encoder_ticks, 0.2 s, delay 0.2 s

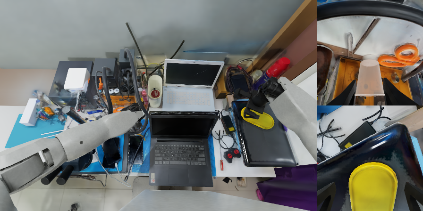R joints -9 -50 24 94 36 -46 79, 495 -398 208, 2 -4 -100, 88 -47 4, 88. L joints 28 39 -72 -83 -82 6 61, 536 223 67, 48 28 -83, -50 87 1, 35. Torso joints -37. Base. Head 0 64. Camera 160 58 919, 43 -1 -90, 2 -100 2
1947,1480,2322,3119,2454,1521,2949,88,2367,2490,1230,1106,1115,2116,2739,35,-37,0,0,2048,2048,2778

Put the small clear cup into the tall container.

1947,1480,2322,3119,2454,1521,2949,89,2355,2528,1317,1017,1211,2181,2792,32,-37,0,0,2048,2048,2779
